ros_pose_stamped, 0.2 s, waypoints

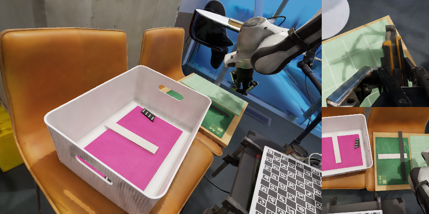R 471 -433 110, -26 -46 -85, -91 40 6, 32. Camera 455 442 440, 33 -73 -60, -77 -57 27
pose: {position: {x: 0.4706, y: -0.4333, z: 0.1097}, orientation: {x: 0.531, y: -0.801, z: 0.127, w: 0.245}}
gripper: {position: 0.0323}

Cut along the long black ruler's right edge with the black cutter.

pose: {position: {x: 0.4866, y: -0.4550, z: 0.0861}, orientation: {x: 0.484, y: -0.792, z: 0.182, w: 0.324}}
gripper: {position: 0.0000}
